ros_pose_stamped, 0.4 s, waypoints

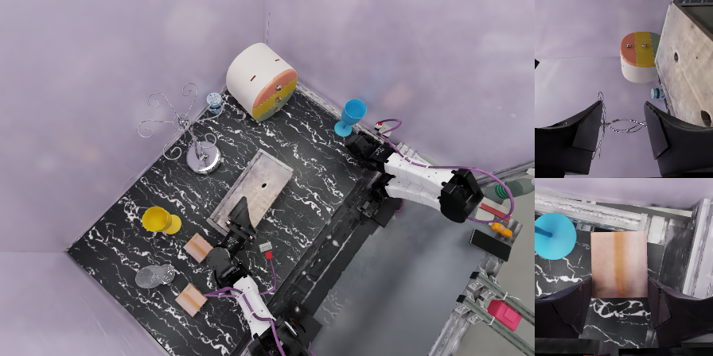R 147 -424 36, 15 -75 -64, -98 -18 -2, 73. L 349 73 239, 9 -100 0, 0 0 -100, 59. Camera 207 161 1056, 16 -23 -96, -79 -62 1
right_pose: {position: {x: 0.1472, y: -0.4243, z: 0.0365}, orientation: {x: 0.695, y: -0.582, z: 0.329, w: 0.263}}
right_gripper: {position: 0.0727}
left_pose: {position: {x: 0.3491, y: 0.0733, z: 0.2394}, orientation: {x: -0.032, y: 0.706, z: -0.706, w: 0.034}}
left_gripper: {position: 0.0592}

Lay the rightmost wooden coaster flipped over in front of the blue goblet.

right_pose: {position: {x: 0.1472, y: -0.4329, z: 0.0307}, orientation: {x: 0.693, y: -0.578, z: 0.329, w: 0.279}}
right_gripper: {position: 0.0326}
left_pose: {position: {x: 0.3491, y: 0.0733, z: 0.2396}, orientation: {x: -0.031, y: 0.706, z: -0.706, w: 0.034}}
left_gripper: {position: 0.0600}
